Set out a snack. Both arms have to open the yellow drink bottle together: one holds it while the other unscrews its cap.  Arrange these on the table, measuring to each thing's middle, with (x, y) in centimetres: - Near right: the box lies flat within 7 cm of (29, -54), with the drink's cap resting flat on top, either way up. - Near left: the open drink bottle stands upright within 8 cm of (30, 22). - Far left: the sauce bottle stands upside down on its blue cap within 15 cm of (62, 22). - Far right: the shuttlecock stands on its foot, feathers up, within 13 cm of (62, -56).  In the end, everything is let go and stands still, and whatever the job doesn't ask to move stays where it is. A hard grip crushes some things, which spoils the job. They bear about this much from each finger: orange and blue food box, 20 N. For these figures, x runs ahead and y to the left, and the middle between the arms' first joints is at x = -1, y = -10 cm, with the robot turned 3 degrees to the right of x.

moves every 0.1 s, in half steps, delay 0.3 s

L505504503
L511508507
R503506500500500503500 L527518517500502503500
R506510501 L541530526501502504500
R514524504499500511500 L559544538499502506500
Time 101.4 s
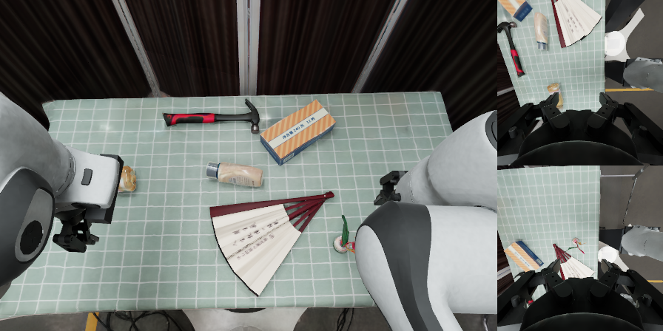C566 R555647286499600499498499400085e553563168 L432646293498600502494501400085e428563174

R521540506499498518500 L572558545498502507500
R529558510500498526500 L579566547496502508500
R533574512498496530500 L581570550495502507500
R534580511498496532500 L581566553495502507500
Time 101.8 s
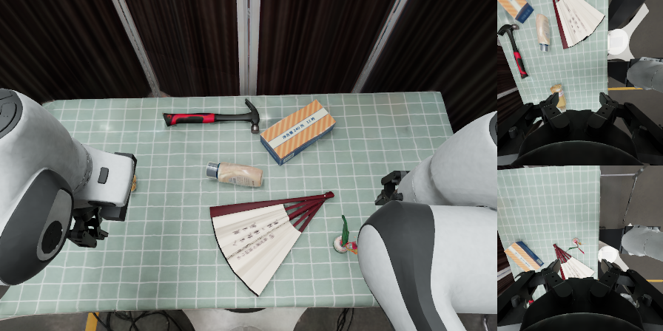C566 R556648286498600500498500400085e553563168 L437648296495600504491504400085e429561176

R534582514498496532500 L578562555495502507500
R534582514498496532500 L578560558496502508500
R533580515498496532500 L575560558498502510500
R533580515498496532500 L575560558498502510500
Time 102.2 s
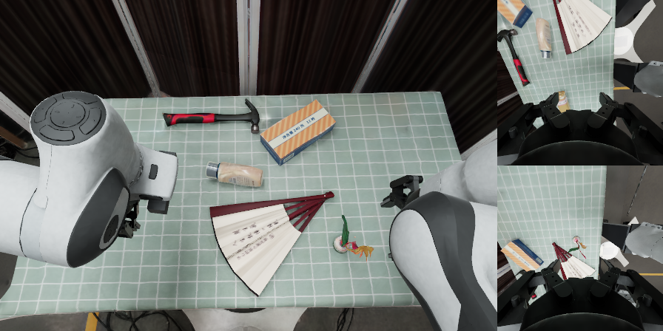C566 R561656287484599500499500400085e556561172 L448657302491600504489503401085e431558187

R532580518498496532500 L575560558498502510500
R531578519497496531500 L575560558498502510500
R533576522497496531500 L576562559498502510500
R536576525498496530500 L578564558498502510500
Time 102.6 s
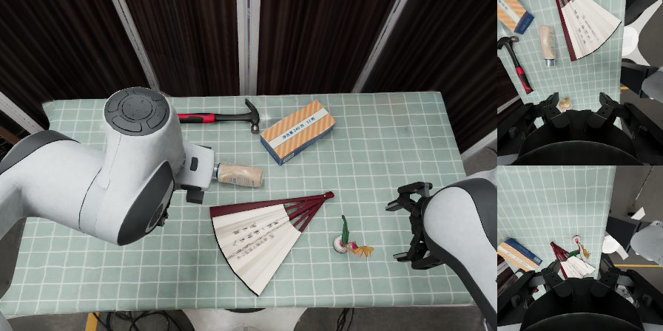C566 R567667288467594500500500400085e560558183 L460665309487599504487503401085e434555202

R539576525498496530500 L578564558499502508500
R541578526497494528500 L579564560498502507500
R542580523495494529500 L579564560498504507500
R540578521495494529500 L579564560499504508500
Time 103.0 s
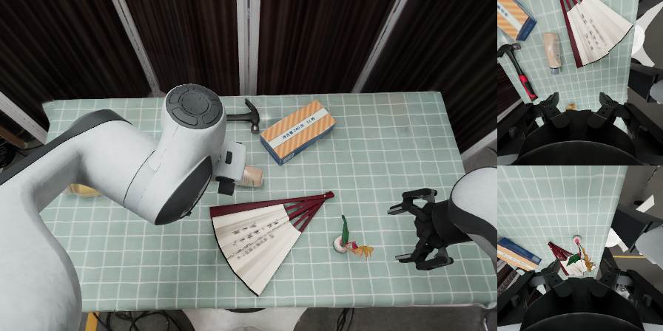C566 R571677289451587501500501400085e564556197 L470672316482598505485502401085e437555216

R540580521495494529500 L580566558499502508500
R535578521495492529500 L581566556499502508500
R529578517495492529500 L580566554498502510500
R521558514496494521500 L557550542496500508500
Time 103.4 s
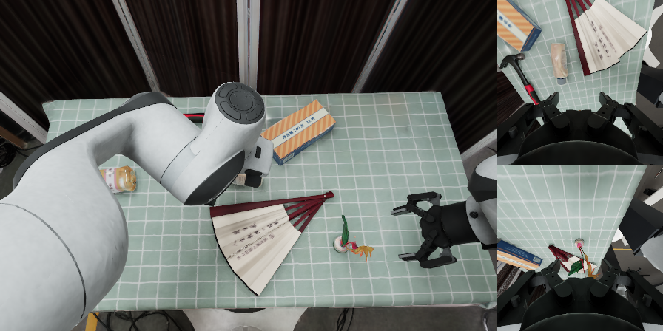C566 R577687291439579501501501400085e565557217 L480679323478597506482502402085e440559231

R508552509496496521500 L550546539496500508500
R493540508498496520500 L543540537498500510500
R485532507500496523500 L539536535499500508500
R488524507501498517500 L530530525499498508500
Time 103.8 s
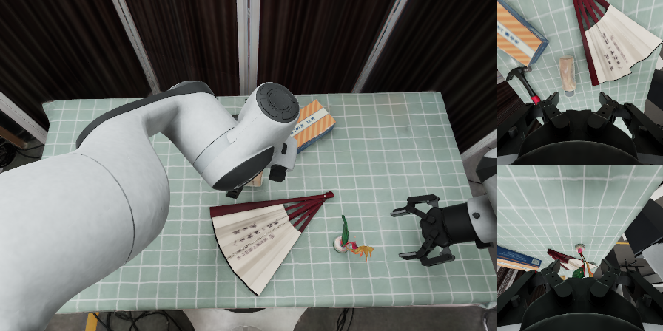C566 R580696293431572497503499400085e566562236 L490686329476597506480501402085e443563243

R487522506501498514500 L526528523499498508500
R484520505501498514500 L520526522499498508500
R481518505503498513500 L518524522499498508500
R483518504503498513500 L516524520501498507500
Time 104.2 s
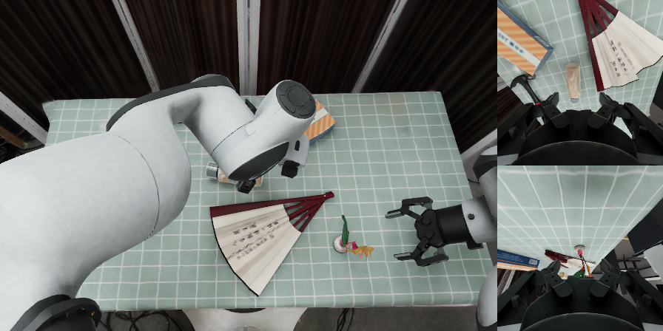C566 R578699293426567496504499400085e566566243 L495690332475597506479501402085e445567249

R485518504502500512500 L514524520501498507500
R490514503502500512500 L510520515501498507500
R490514503502500512500 L510520515501498507500
R488514504502500512500 L510520515501498507500
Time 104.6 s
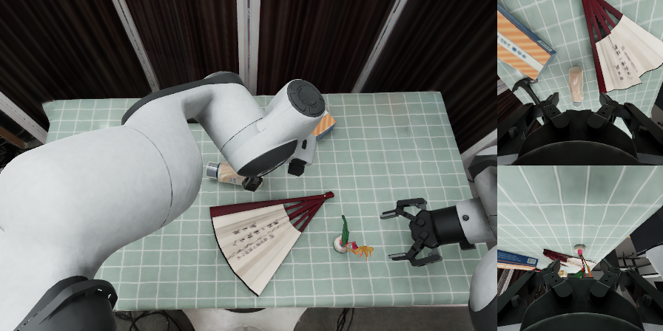C566 R575701293423563496505499400085e567567246 L499692334474596506479501402085e447570253

R491514505503500510500 L507518515501498507500
R493512503502498509500 L504516512501498507500
R495510504502498506500 L500514510501498507500
R497508505502500506500 L498512510501498507500
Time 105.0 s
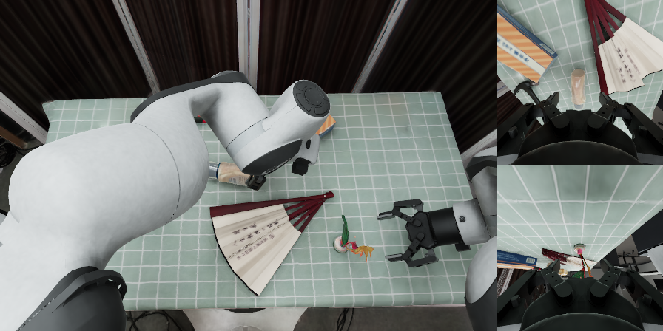C566 R574702293421561496505499400085e567568248 L500693335473596506479501402085e448571255

R499506506502500506500 L496510508501498507500
R499506506502500506500 L496510508499498506500
R501508504 L499510506
R500508503 L501508504
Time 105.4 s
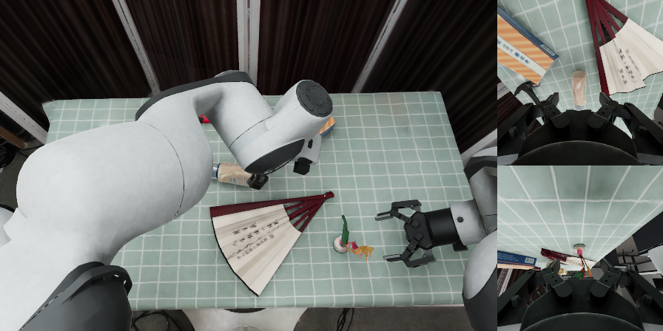C566 R573702293421561495505499400085e567569249 L501694335473596506479500402085e449572256

R500506500 L500506503
hold
hold
R498496501 L499496498
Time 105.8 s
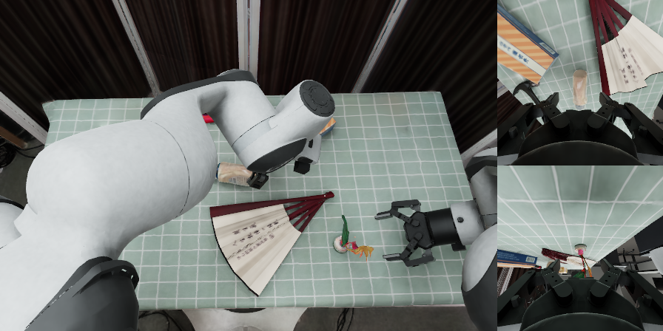C566 R573703293419559496505500400085e568570250 L501695336471595506479500402085e450573257

R498494501 L499496498
R498496501 L499496498
R498496501 L499496498
R499496498 L499496498
R499496498 L499496498
R499496498 L499496498
R499496498 L499496498
R492500499 L495502497
R486502498 L490508498
R468514498 L480526498500498500500
R451526496 L470544498
R434542491500500497489 L465566498500496500495
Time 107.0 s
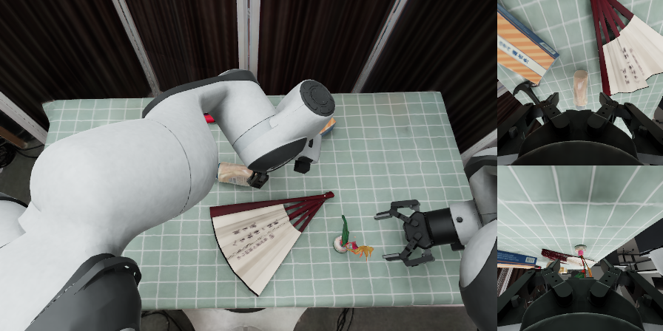C566 R573704294419559496505500400085e568571251 L501695337471595506480500402085e450574257

R426554488499500496489 L468584498502498499495
R429558485499498496485 L474590500502498496492
R436558485499498496495 L482590499
R453552486499498496494 L487574500
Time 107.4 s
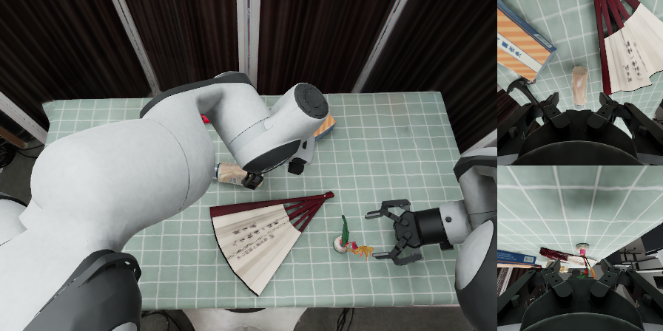C566 R567706295418557497504500400079e567571252 L496699337468595505481499402083e450574258

R467548488501498494500 L493558501
R481540489501498494500 L498540501
R490532490499498493500 L501528502
R495526491498498494500 L503520500
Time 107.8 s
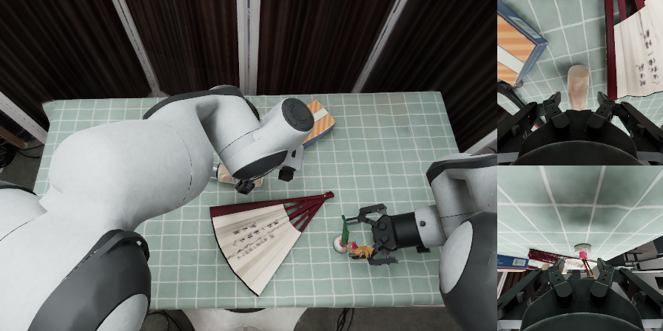C566 R556711294418557496504500400069e565572253 L492709337468595505481499402077e450578262

R498522491 L503516500
R499522493 L504516499
R501522492 L504516499
R501522492 L504516499
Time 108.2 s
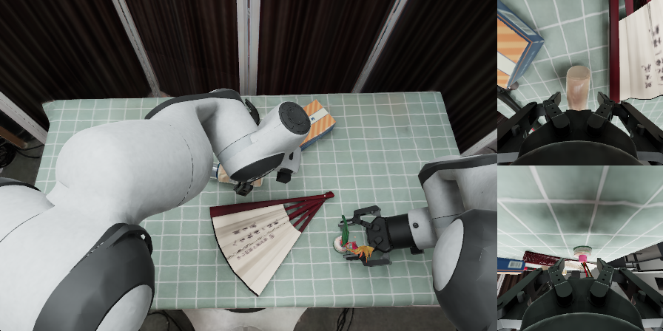C566 R554713293418557496505500400068e564573255 L492712337468595505481499402077e450579263

R499518493 L503514497
R498514494500500497460 L500512497500500497460
R497510497502500499460 L499508498499500498460
R499504498502500499460 L498504501500500500460
R502498499500500500460 L500500503500500500460
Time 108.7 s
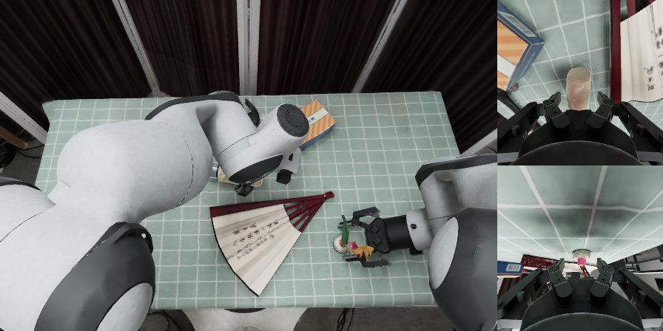C566 R554715293419558495505499400067e563573255 L492713337470595506481500402077e450579264

R503496500500500500463 L500498503500500500460
R503496500500500500467 L501498502500500500460
R503488500500500500467 L501492502500500500460
R503480500500500500467 L501486502500500500460
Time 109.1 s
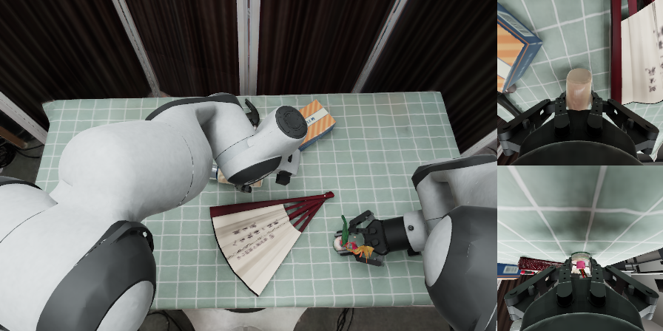C566 R554716292419559495505499400033e563574256 L492714337470595506481500402044e450580264

R503458500 L500468500
R503436500 L500450500
R503414500 L500424500
R499400496 L500400500
R497408493 L499398496
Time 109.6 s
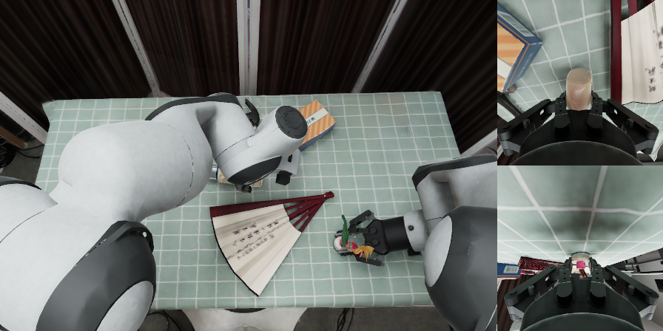C566 R554716293419559496505500400033e563573255 L492714337470595506481500402043e450579264

R494426489 L497408490
R496446485 L496426485493502501490
R496460483494500502490 L493444482493502501490
R497468484494500502490 L494454479492500499490
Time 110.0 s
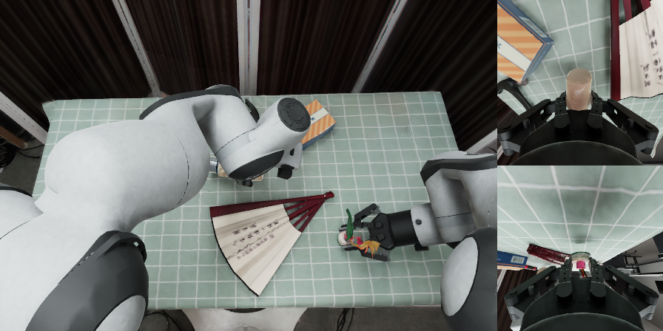C566 R555706294420560497505502400033e563568248 L493705339470595509482503402043e449576260

R499472486494500502490 L494456479492500499490
R500474487493500501490 L494454479492500499490
R500474487493500501490 L494456479493502501490
R500474487493500501490 L495458481493502501490
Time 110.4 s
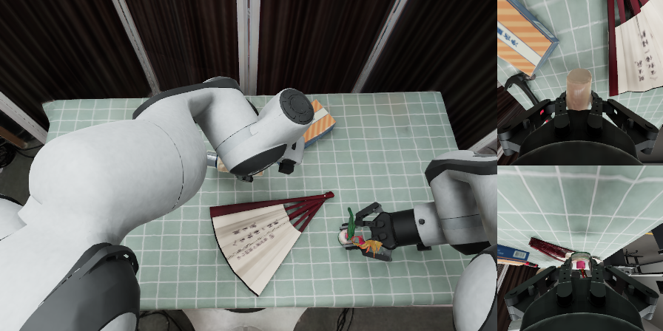C566 R554704294420559498505503400033e563566245 L493701340470595509482503402043e449574258

R498474488493498501490 L496464480493502501490
R498474491 L495468478492502499490
R499480496 L495470478492502499490
R500488497 L495470478492502499490
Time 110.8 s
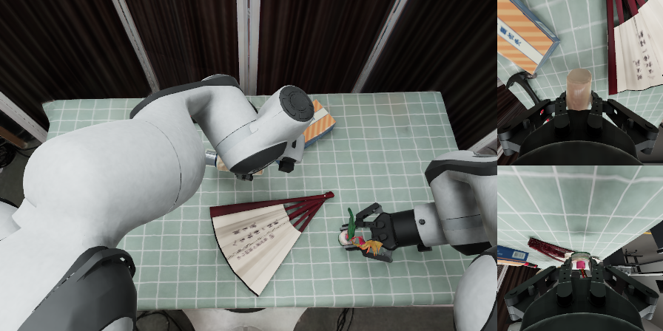C566 R554704293420560497505501400033e563566244 L493699340470595509482504402043e449573257

R500498497 L495470484493502501490
R500504497 L496478488
R499506498 L497488493
R500506500
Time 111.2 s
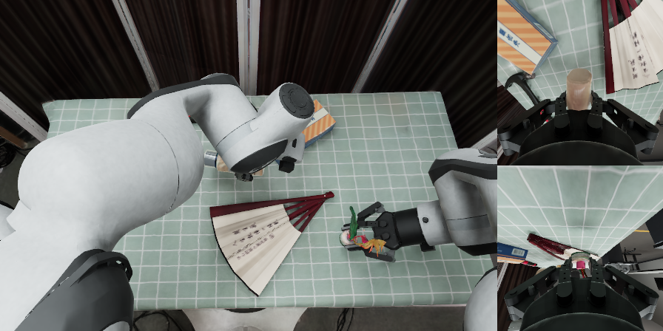C566 R554700293419559496505500400033e563564242 L493697338470595506481500402043e448572256

R501506502 L500506500
R501506502 L501508502
R501506502 L503506503
R501506502 L504506505
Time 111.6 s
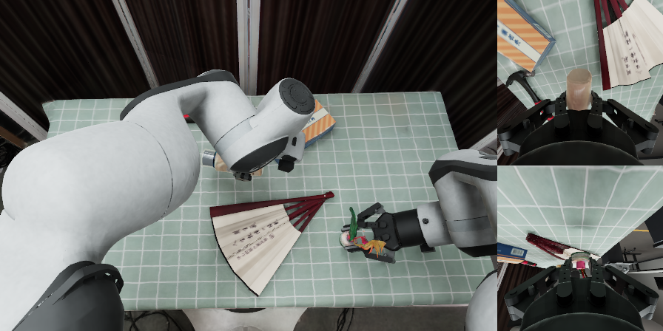C566 R554700292419559496505500400033e563564241 L492695337470595505481500402043e447571255

R503506503 L505506506
R503506503 L505506506
R503506503 L505506506
R503506503 L505506506
R501504504 L505506506
R501502504 L505504506
R501502504 L505504506
L505502506
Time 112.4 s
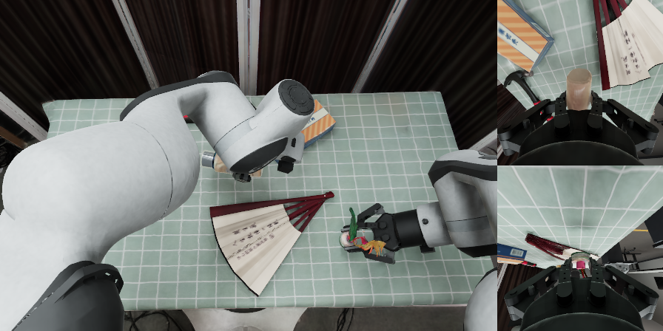C566 R554701292419559495505499400033e563564242 L492695336470595505481499402043e447571255

L505502506
L504500505
hold
hold
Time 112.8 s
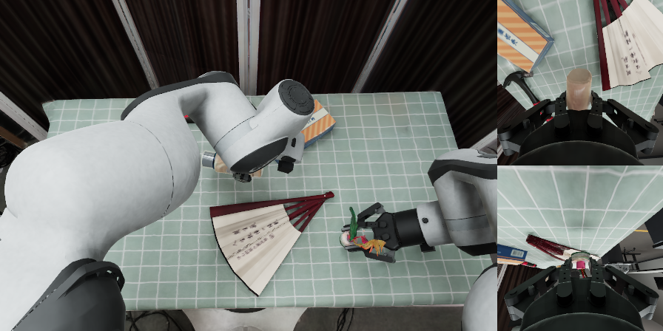C566 R554701292420559495505499400033e563565242 L492695337470595505481499402043e447571255

hold
hold
hold
R505500506501504502490 L493500501500500497490
